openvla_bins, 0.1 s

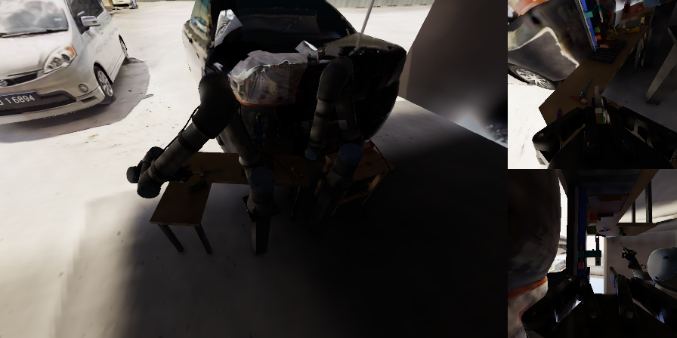R 127 -221 1153, -96 16 21, -2 73 -68, 42. L -363 26 1052, 49 0 87, 56 77 -31, 16. Camera 1448, 0 -70 -71

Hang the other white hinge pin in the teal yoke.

128 128 128 128 128 128 122 146 101 132 127 134 161 0
